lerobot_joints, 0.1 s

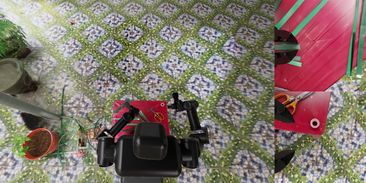R joints -16 -34 8 -98 -73 88 -36, 419 -303 136, 26 4 -96, 17 -99 0, 67. L joints -12 20 -43 -95 109 2 81, 353 75 61, 9 -8 -99, 72 -68 12, 13. Camera 28 57 1399, 41 0 -91, 1 -100 0
{"right_j1.pos": -16.4, "right_j2.pos": -33.9, "right_j3.pos": 8.3, "right_j4.pos": -97.6, "right_j5.pos": -73.4, "right_j6.pos": 88.2, "right_j7.pos": -36.3, "right_grip.pos": 71, "left_j1.pos": -12.0, "left_j2.pos": 20.4, "left_j3.pos": -42.6, "left_j4.pos": -95.4, "left_j5.pos": 109.4, "left_j6.pos": 1.8, "left_j7.pos": 80.8, "left_grip.pos": 13}

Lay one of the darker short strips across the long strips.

{"right_j1.pos": -16.4, "right_j2.pos": -33.9, "right_j3.pos": 8.3, "right_j4.pos": -97.6, "right_j5.pos": -73.4, "right_j6.pos": 88.2, "right_j7.pos": -36.3, "right_grip.pos": 72, "left_j1.pos": -11.9, "left_j2.pos": 20.4, "left_j3.pos": -42.6, "left_j4.pos": -95.5, "left_j5.pos": 109.7, "left_j6.pos": 1.8, "left_j7.pos": 80.7, "left_grip.pos": 0}
